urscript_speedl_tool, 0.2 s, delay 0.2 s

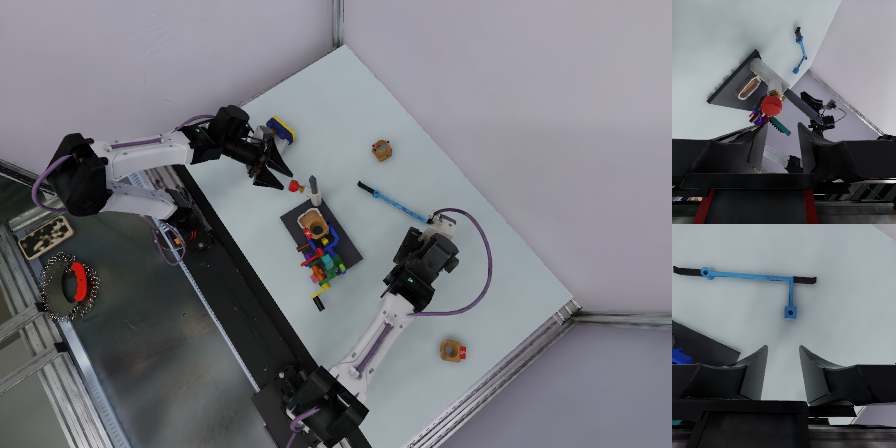R 206 824 138, 32 78 54, 89 -4 -46, 50. L -145 810 346, 82 54 -18, 57 -74 36, 48. Camera 955, 0 97 26, 100 0 0

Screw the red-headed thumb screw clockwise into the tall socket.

speedl(in_tool([-0.026, -0.005, 0.079, 0.03, -0.05, 0.00]), a=5) # right
rq_move(101) # right
speedl(in_tool([0.002, 0.003, -0.003, -0.02, -0.02, 0.01]), a=5) # left
rq_move(110) # left
